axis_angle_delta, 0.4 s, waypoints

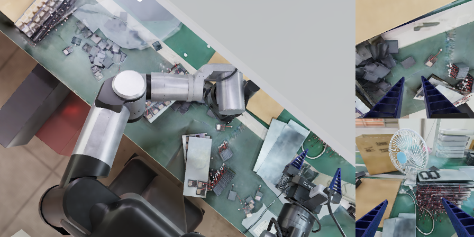R 442 -221 240, 96 14 -25, 15 -99 2, 103. L 367 90 65, -13 -11 -98, -26 -95 14, 34. Camera 264 170 1228, 1 0 -100, 64 -77 0

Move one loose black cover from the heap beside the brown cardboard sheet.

left position: 0.9 3.7 -0.2; rotation: -0.12 -0.18 -0.98 27.3; gripper: 3.3
